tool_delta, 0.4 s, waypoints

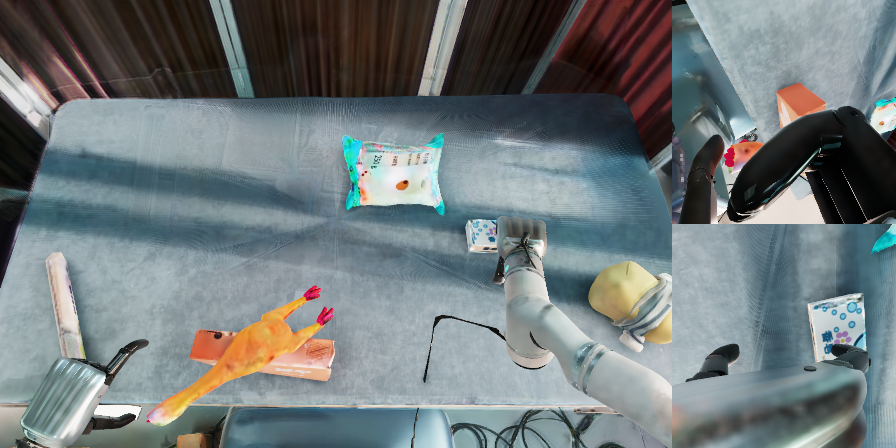R 295 792 343, -8 100 -2, 23 4 97, 97, tips -1 73 137, -7 156 143, -16 79 91, -33 80 77, -49 79 65. L -334 712 103, 51 80 33, 17 -47 87, 104, tips -9 66 144, -5 158 149, 11 78 90, 26 80 78, 42 87 67. Camera 863, -2 88 47, 100 3 0

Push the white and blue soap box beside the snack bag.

R475467519500494491507t500500500i500500500
